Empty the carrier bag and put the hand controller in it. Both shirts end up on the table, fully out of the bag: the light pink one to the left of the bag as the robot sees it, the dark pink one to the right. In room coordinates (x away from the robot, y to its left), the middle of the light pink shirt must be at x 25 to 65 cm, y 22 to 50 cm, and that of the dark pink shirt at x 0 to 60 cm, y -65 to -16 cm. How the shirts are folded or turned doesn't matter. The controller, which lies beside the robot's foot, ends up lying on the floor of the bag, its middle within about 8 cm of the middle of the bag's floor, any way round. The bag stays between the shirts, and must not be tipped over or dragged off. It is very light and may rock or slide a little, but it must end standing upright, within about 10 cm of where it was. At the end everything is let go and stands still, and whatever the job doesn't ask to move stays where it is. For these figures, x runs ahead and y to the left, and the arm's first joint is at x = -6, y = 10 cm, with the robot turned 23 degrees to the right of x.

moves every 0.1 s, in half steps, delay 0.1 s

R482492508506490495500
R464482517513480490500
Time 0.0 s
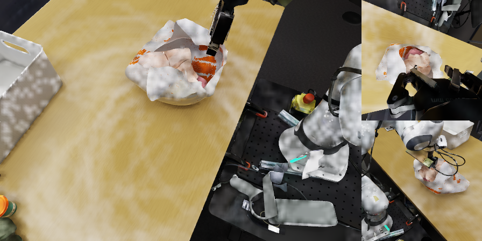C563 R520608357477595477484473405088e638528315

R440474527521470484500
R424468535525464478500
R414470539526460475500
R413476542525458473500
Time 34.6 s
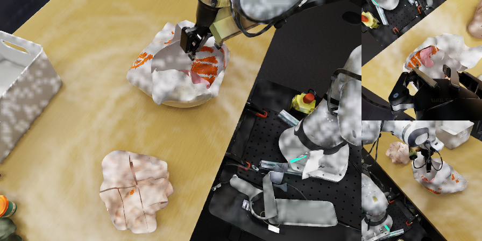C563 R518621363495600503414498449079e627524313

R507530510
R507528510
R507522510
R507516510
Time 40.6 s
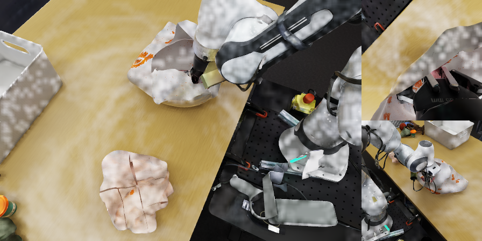C563 R518659364494600503410496456040e604520323

R499504498
R500504500
R500504500
R500504500
R500504500
R500504500
R500504500
R500504500
R499504498
R494480501499496498490
R486454504499494498490
R477414508499488498490
R471376513501484497490
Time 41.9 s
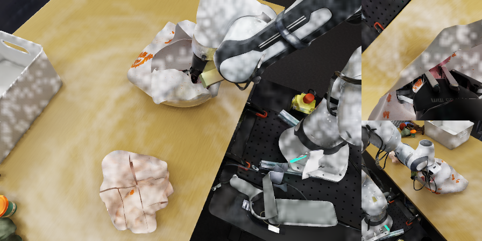C563 R516657365495600503411497455039e604520322

R468344517500472500490
R472326515501462502490
R484318509501462502490
R495318504499464503490
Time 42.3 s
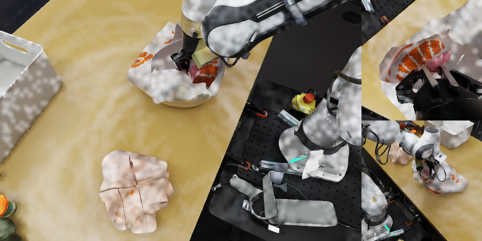C563 R509638369495600503417498444039e609521320

R506320499499468503490
R513320494499472503490
R516324493499474503490
R518326492497474503490
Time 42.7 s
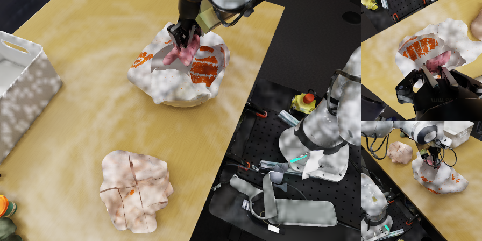C563 R507615370495600503425498433039e616521318

R520348491496478502490
R521368493496480502490
R520410491498486501490
R520444491498490501490
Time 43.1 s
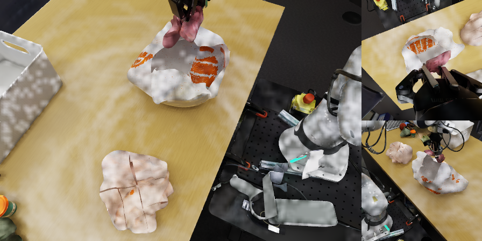C563 R507597371494600502431498428039e619522317

R521468488498494501490
R524478489497494499490
R524480489497494499490
R524478489497494499490
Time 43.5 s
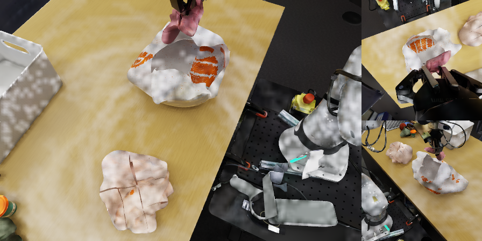C563 R507595370495600502432498427039e620522317

R521478493
R515480495
R512488497
R506496499
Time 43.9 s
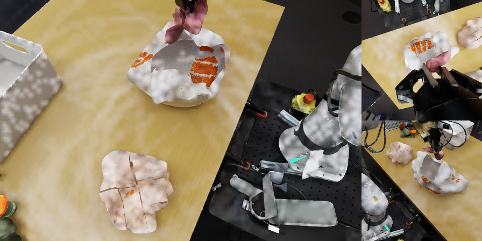C563 R510592369494600501434496425039e622523317

R503502501
R501508502
R500510504
R500508504
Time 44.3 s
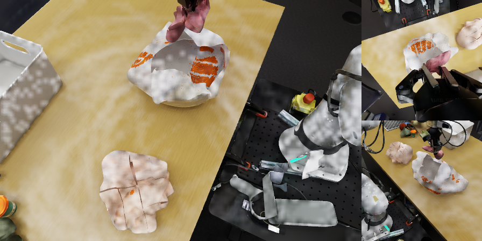C563 R510592369494600501434496425039e623523317

R500506504
R498504505
R495502504
R495502504
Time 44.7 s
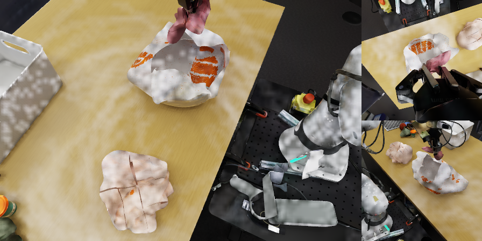C563 R511592369495600501434497425039e623523317

R495502504
R495502502
R495502502
R495502502
R496502502
hold
